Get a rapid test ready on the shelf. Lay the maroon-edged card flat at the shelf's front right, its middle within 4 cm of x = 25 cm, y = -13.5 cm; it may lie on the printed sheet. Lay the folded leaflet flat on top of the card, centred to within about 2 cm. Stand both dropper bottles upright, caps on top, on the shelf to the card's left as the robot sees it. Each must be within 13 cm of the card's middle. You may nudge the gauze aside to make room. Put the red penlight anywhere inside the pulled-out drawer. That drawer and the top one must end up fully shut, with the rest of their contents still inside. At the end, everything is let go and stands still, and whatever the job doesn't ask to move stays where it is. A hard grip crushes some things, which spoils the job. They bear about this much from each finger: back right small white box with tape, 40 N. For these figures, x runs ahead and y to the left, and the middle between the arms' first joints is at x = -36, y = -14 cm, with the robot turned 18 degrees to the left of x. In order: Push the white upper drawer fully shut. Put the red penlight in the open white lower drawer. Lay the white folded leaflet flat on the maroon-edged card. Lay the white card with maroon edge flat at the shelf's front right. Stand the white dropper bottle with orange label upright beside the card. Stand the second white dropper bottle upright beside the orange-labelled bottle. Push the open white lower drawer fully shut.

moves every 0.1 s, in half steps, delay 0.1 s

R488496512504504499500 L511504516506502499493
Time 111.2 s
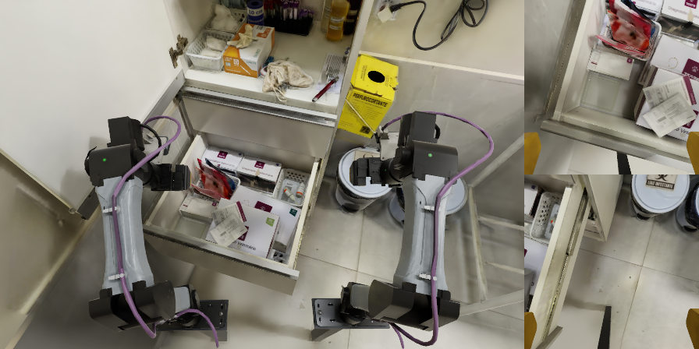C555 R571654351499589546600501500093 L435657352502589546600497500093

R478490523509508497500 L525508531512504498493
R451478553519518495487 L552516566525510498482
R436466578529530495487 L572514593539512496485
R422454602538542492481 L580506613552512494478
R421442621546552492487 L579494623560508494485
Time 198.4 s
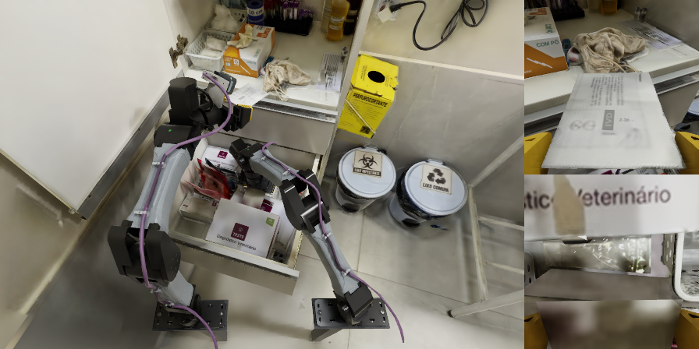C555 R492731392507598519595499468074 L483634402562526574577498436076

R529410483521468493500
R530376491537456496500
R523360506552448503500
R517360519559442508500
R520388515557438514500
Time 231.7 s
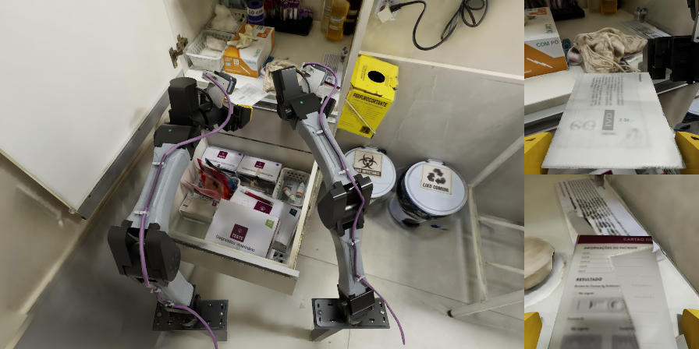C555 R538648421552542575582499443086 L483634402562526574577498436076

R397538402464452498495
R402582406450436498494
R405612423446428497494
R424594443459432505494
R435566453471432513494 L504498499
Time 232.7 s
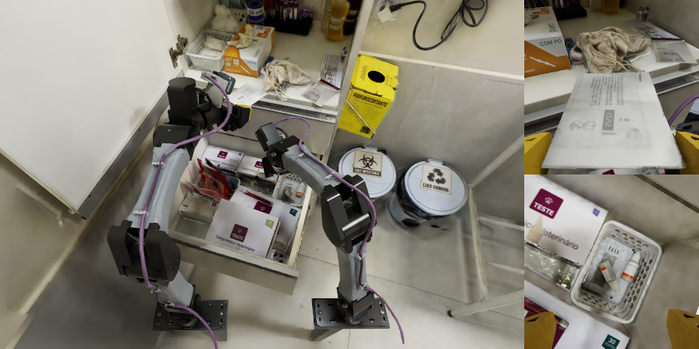C555 R515704392509589544597481518067 L482634402561527575578498437076

R492576535501450520494
R499596540501454518494
R507608544500456514494
R510598550506462513494
R510586561512468514494
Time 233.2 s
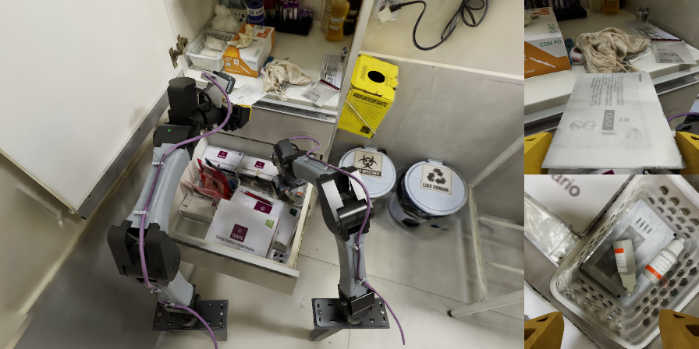C555 R520728390495596527591493541057 L482634402561526575578498437076

R501550565520476514494
R499524565523484510494
R499500557523490508494 L512502500498498500500
R500492547519494505494 L526504500498496500500
R498484538518496503494 L552506503500490500500
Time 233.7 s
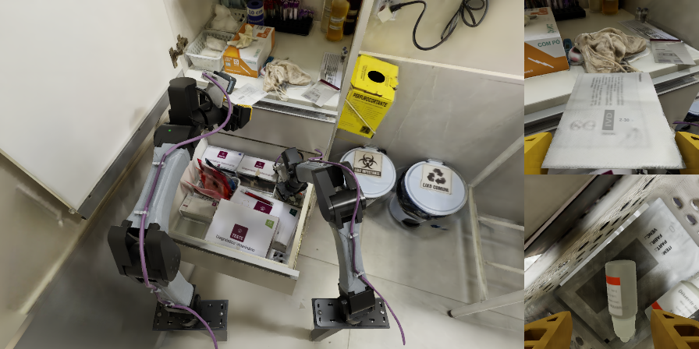C555 R522746394487596524585498552046 L482634402561526574577498437076

R498478534516496503494 L565508511500482500500
R498472534516498503494 L560512516500478502500
R498470534516498503495 L545514522500474502500
R498468534515498505500 L520518528498474502500
R498468534516498503500 L505518531498476502500
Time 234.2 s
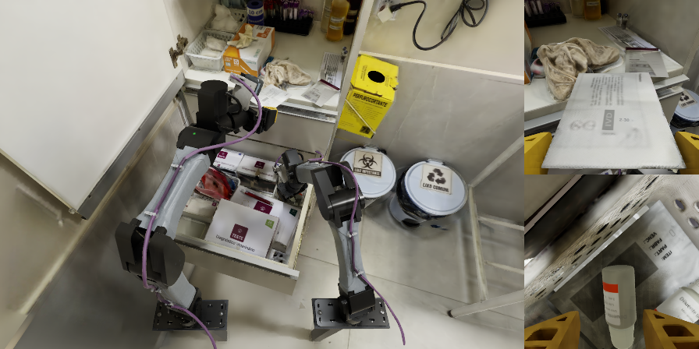C555 R522748395487596524585498553036 L500634399561526575578498437076

R498468534515500505500 L491514529498480502500
R499468532515500505500 L486510524500484502500
R497470530513500504500 L486506520500488502500
R496472524512500502500 L489504518502490502500
R497474518508500501500 L491506517500490502500
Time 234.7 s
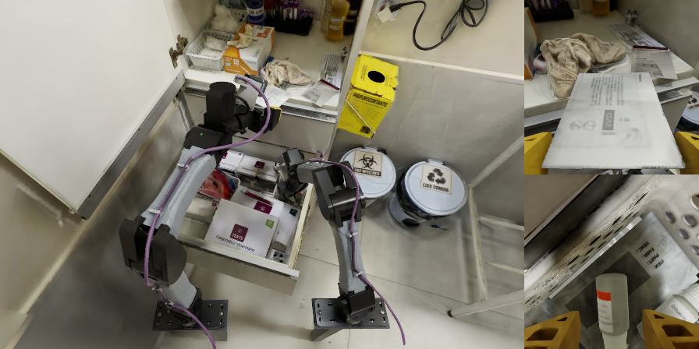C555 R522747397486595527584498554036 L500635401557527578581497442076

R496476513506500501500 L491506517500492502500
R496478512 L494504513500494502500
R497482506 L494498509
R498486502 L495492503
R498490500 L498488502
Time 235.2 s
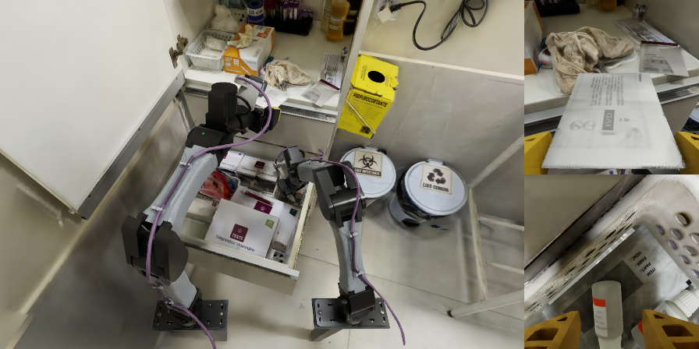C555 R522745399485594529584497554036 L500637403554528579583498444076

L498492500
R499502496 L498496500
R499504496
R499504496
R499504496
R499504496
R501504496
R501504496
R501504496
R501504496
R501504496
R501504496
R500504498
R500504498
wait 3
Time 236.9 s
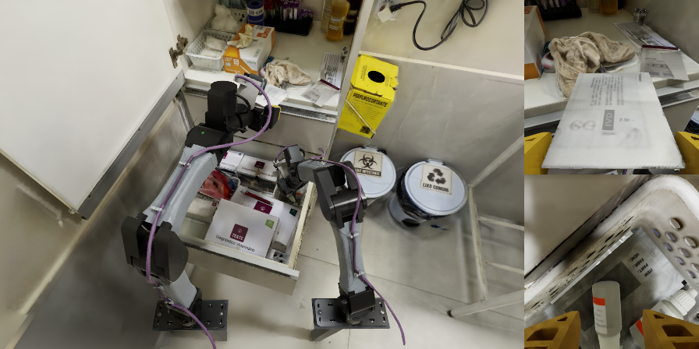C555 R522744399485594530584497554036 L500636403554527580583498445076

L519502505
L538504513500502500500
L580508530502506498500
L615518542500510498500
L635524551500510498500
L637524555500508498500
R496514497 L610522557
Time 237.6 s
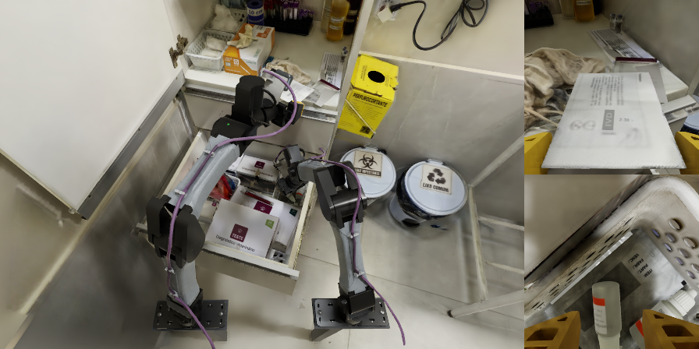C555 R522744399485594530584497554036 L519637409560526576579499438076

R492526497500502500500 L586524555498498500500
R494536497 L556532552491496503500
R494546497 L543540548489496504500
R495552495 L527554531485496506500
R495558493 L518566515483496507500
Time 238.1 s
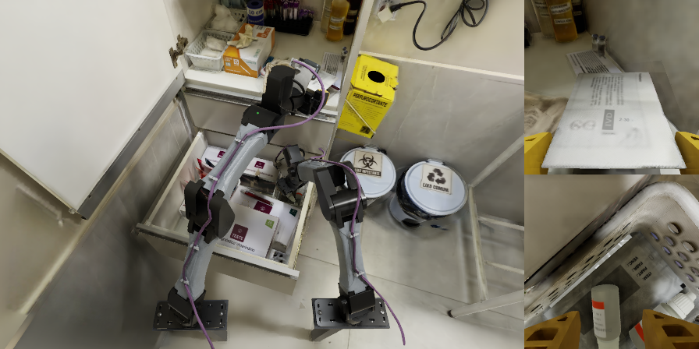C555 R522744400484594531584496554036 L535637420562521576577500437076

R497554491 L512566502483498507500
R498552489 L510554500487498506500
R498548489 L508548501489498504500
R498550488 L508548501489498504500
R498552486 L508542501489498504500
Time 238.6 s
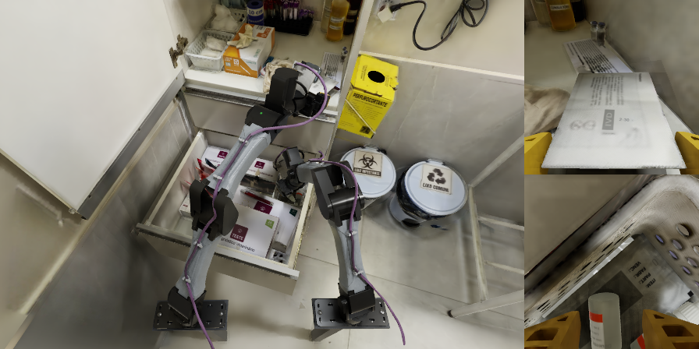C555 R522748401484594532584496554036 L537642422561525575578500437076

R498552486 L506534499491498503500
R499548484 L508534499491498503500
R499544484 L506532499491498503500
R499540484 L504522501
R499540484 L500514502
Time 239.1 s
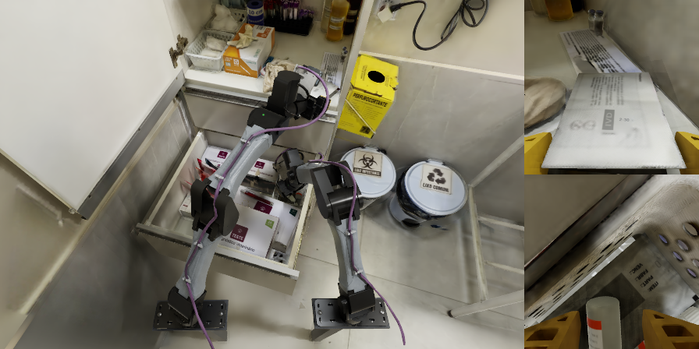C555 R522750401484594532584496554036 L538645421560527575578499438076

R499540484 L500514502
R501536484 L500514502
R500524488 L500512502
R499506496 L500510502
L500504502
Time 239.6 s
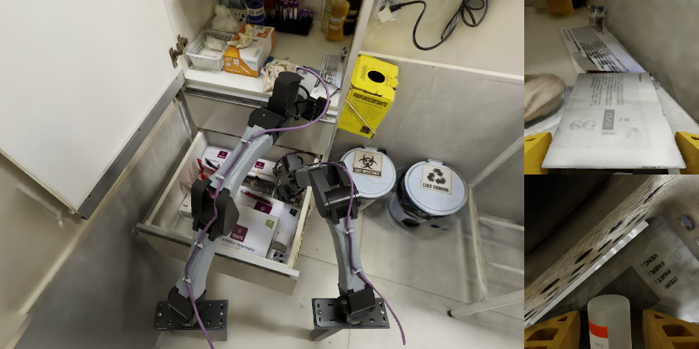C555 R522755399485594530585497553036 L538646421560528575579498438076

hold
hold
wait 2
R500498500500500502465 L500500500500500500514
R500498500500500502465 L500500500500500500513
R502500498498500500479 L498496500502500500508
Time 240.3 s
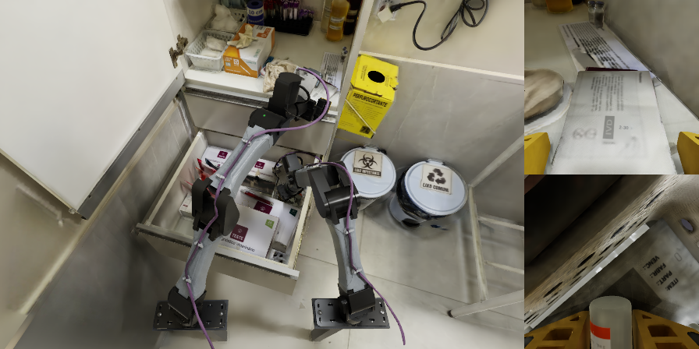C555 R521755399484594531585497553022 L538647422560530575579498438084

R502500498498500500479 L498488498
R504500499498500500480 L498488498
L498488498
L498488498
L498488498
L498488500
L498488498
L498488498
L498490498
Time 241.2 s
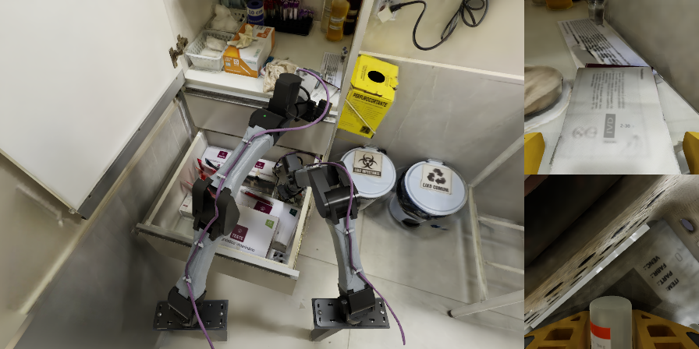C555 R521755399484594531585497553022 L538648422559530575579498438088

L498490498
L499490496
L499490496
L499490496
L499492496
L499492496
L499492496
L498492498
L498492498
L498492498
L499492496
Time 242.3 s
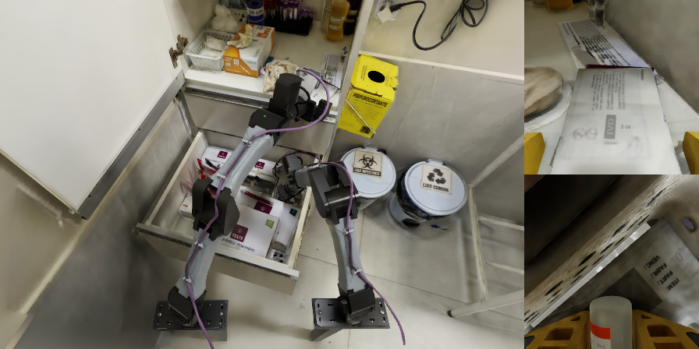C555 R521755399485594530585497553021 L538648422559529575579498438088

L498492498
L498494498
hold
hold
hold
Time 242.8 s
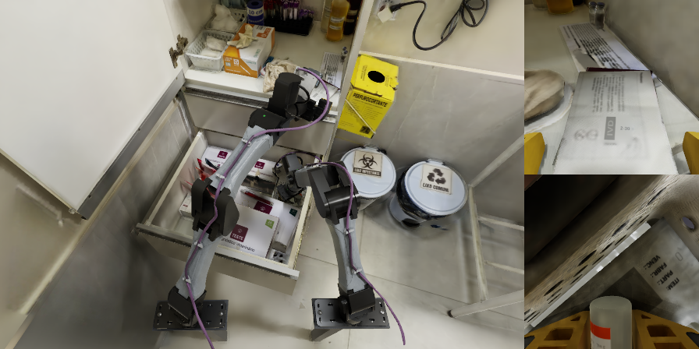C555 R521755399485594530585497553021 L537647422559529575579498438088

hold
R498494502
R498490502
R500478502
R500468502
R500448502504500499490
R497428506506500499490
R481396491506500503490 L493494491
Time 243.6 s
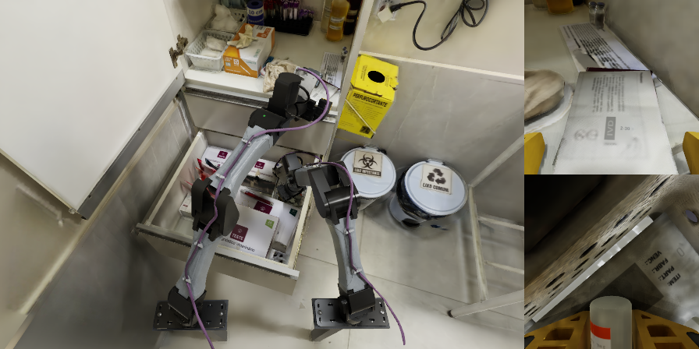C555 R522754397486595527585498553022 L537647422559529575579498438088

R465366482507502507490 L485488481
R440346459506504515490 L464470461504502501500
R422346436501506520490 L446446448510504502500
R421358414489508527490 L420424458535512506490
R427370403480510533490 L402406479561522510490
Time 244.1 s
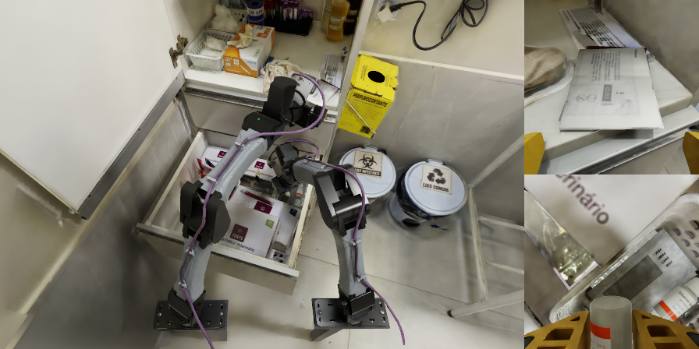C555 R514732393482594529585500553022 L532646414559533574578500438086

R436372400475512542490 L390424490576528517484
R442364399472514548490 L396446489584532520489
R446352402466514557490 L412474467583536524484
R449344404462514567490 L425482451585540524489
R459338418457514576490 L434490432587542523484
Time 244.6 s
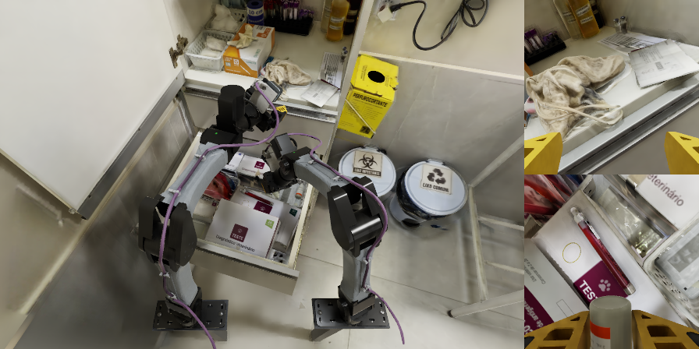C555 R504709377462591518585527544022 L505642410564515576569532436061

R469330434455516584490 L441492417589542523488
R489330456457518588490 L456504401587540523488
R502332466456518592490 L470514389587540523494
R508336477456516592490 L493522375587540525500
R511338486458514592490 L506528367587538525500
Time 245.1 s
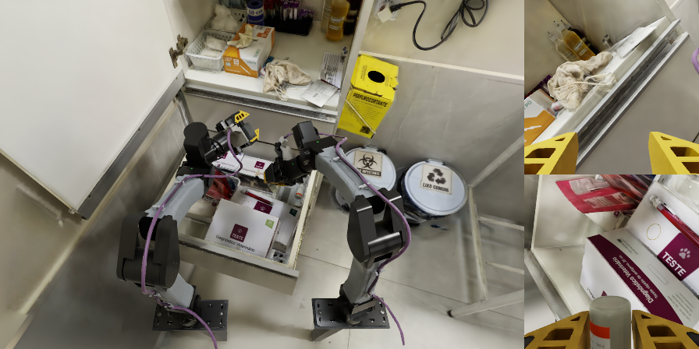C555 R503688370431572505571567522022 L492649397575497566553563443042

R509344495466510583490 L532524357589538527500
R506350501475506577490 L549520352591536525500
R499368504488502561490 L561510368583530524500
R495386503498498548490 L566504383574526521500
R496406497507496534490 L552498418556520516500
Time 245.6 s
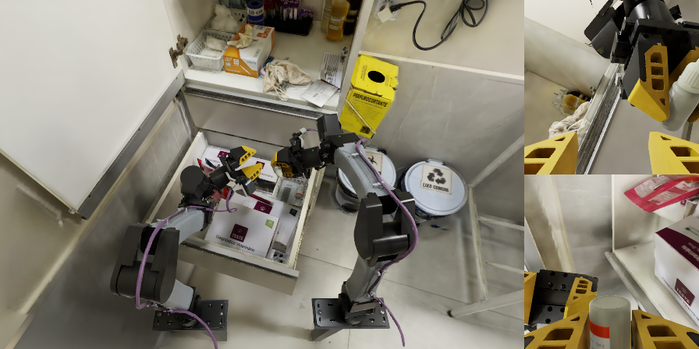C555 R506671372408538502538592490022 L496659371588484546532590470042

R497422495512496524490 L536500445539512511500
R499432494515496519490 L519506473521506506500
R501438494517496517490 L511510486510504504500
R501440492518496515490 L505512495504504503500
R501442492518496513490 L505512497
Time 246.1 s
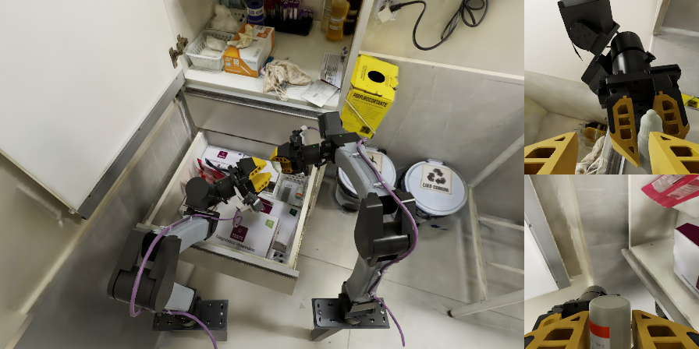C555 R506666373405530501529594485022 L502657360592480534524597492042

R501450492516496511490 L505514497
R501466494511496508490 L505514497
R500486500505498505490 L504516499
L504516501
R500506502 L504514503
